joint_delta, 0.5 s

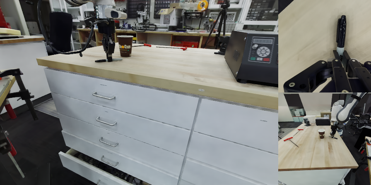R joints 7 24 0 -130 1 155 9, 530 66 13, 0 0 -100, 5 100 0, 11. Camera 321 -570 164, 46 76 -45, 86 -51 2

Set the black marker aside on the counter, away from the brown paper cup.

R523465491484501477562489
